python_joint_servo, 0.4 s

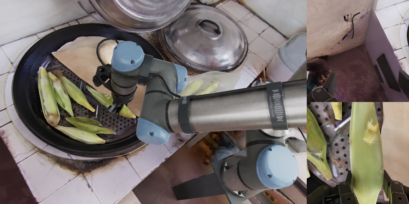R joints -32 -103 -118 -48 90 23, 378 -124 69, 2 2 -100, 56 -83 0, 43. L joints -46 -53 -111 -84 69 41, 375 527 420, 48 -3 -87, -2 -100 2, 88. Camera 71 0 756, 38 -32 -87, -37 -91 18
right.servo_j([-0.557, -1.806, -2.052, -0.835, 1.567, 0.399])
right.gripper.move(0.043)
left.servo_j([-0.801, -0.927, -1.946, -1.473, 1.210, 0.708])
left.gripper.move(0.088)

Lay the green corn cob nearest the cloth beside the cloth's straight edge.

right.servo_j([-0.571, -1.839, -2.075, -0.777, 1.567, 0.394])
right.gripper.move(0.003)
